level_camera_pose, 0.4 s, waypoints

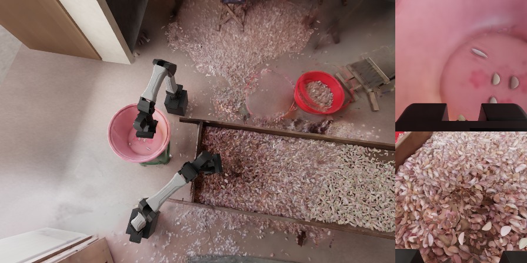R 95 1092 116, 75 65 10, 13 0 -99, 31. L -269 1145 354, 0 93 -38, -99 4 10, 8. Camera 1476, 0 96 28, 100 0 0
R524773279575565510513500401031 L433786338500593462401504510008

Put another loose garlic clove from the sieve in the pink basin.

R527776281575566507510499401031 L427794335496592461401501514002
